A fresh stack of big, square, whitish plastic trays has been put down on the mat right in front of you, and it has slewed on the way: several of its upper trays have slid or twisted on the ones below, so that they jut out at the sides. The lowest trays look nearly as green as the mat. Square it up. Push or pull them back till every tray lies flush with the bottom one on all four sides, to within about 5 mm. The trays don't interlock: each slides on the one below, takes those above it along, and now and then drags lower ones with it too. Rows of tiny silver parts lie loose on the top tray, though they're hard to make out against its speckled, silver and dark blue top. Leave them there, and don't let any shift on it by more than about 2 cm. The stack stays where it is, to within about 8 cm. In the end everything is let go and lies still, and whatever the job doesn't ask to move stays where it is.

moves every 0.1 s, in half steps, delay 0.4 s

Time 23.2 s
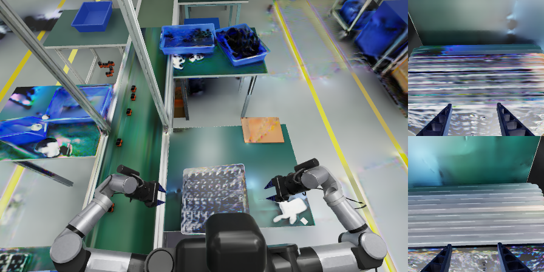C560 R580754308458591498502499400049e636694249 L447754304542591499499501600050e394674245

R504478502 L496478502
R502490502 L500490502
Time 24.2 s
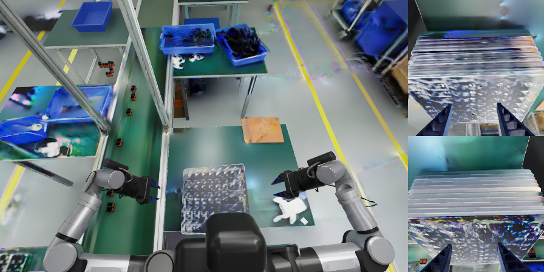C560 R583738308455589499501500400049e636688249 L444738305545589501499500600050e394671242

hold
hold
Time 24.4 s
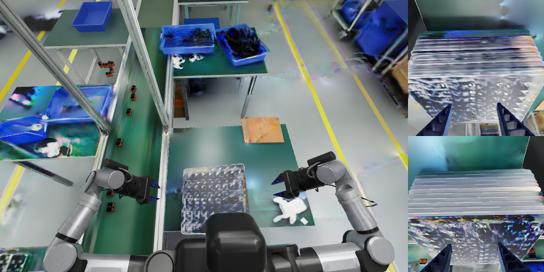C560 R583738308455589500501500400049e636688249 L443738305545589501499500600050e394671242

hold
hold
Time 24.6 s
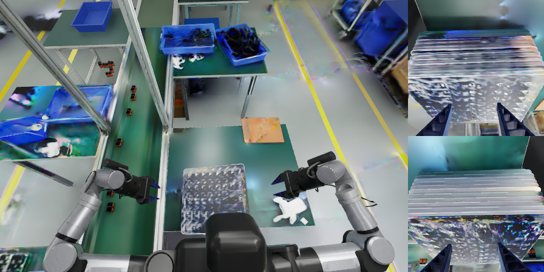C560 R583738308455589500501500400049e636688249 L443738305545589501499500600050e394671242

hold
hold
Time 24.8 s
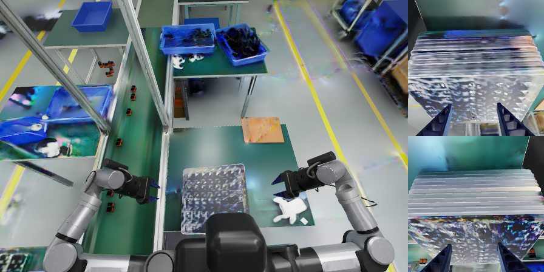C560 R583738308455589500501500400049e636688249 L443738305545589501499500600050e394671242

hold
hold
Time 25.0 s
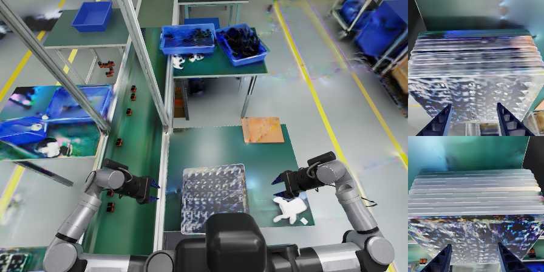C560 R583738308455589500501500400049e636688249 L443738305545589501499500600050e394671242

done
